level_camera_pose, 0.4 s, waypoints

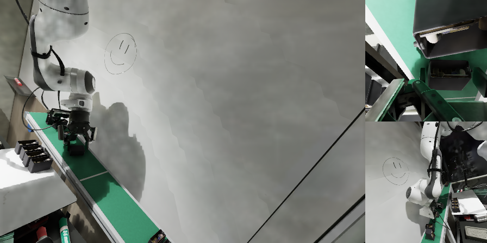R -275 449 574, 44 81 -40, 67 0 74, 66. Camera 511, 12 23 97, 89 -45 0
R431612393544581460567500574066

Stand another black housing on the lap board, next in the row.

R431611393543581461567501574011
